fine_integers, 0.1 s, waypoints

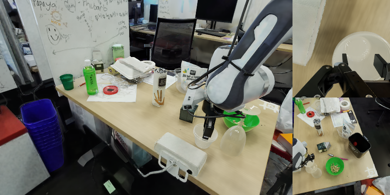R 474 25 60, 0 0 -100, 49 -87 0, 49. Camera 258 521 527, 65 -55 -53, -63 -77 2
47377,2526,5966,30368,8033,-34,4922

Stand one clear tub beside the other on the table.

47527,2565,5634,30345,8091,19,6515
